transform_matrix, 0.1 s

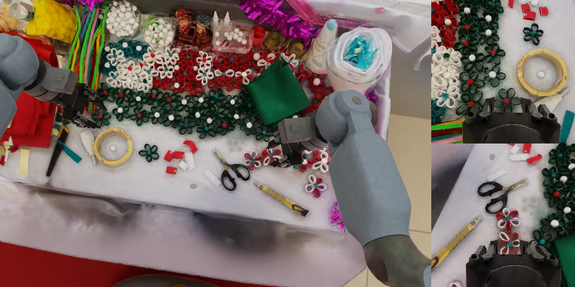R 526 -200 12, -10 32 -94, 95 31 1, 38. L 563 233 13, -4 -34 -94, -99 11 0, 48. Camera 289 -96 1029, 24 3 -97, 14 -99 0
right matrix: -0.293 0.951 -0.100 0.526 0.894 0.310 0.324 -0.200 0.339 0.005 -0.941 0.012; gripper: 0.038
left matrix: -0.104 -0.994 -0.036 0.563 -0.932 0.110 -0.345 0.233 0.346 -0.003 -0.938 0.013; gripper: 0.048

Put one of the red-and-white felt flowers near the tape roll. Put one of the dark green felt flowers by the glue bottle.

right matrix: -0.290 0.952 -0.100 0.526 0.896 0.306 0.322 -0.200 0.338 0.004 -0.941 0.012; gripper: 0.033
left matrix: -0.104 -0.994 -0.035 0.563 -0.932 0.110 -0.345 0.233 0.347 -0.003 -0.938 0.013; gripper: 0.042
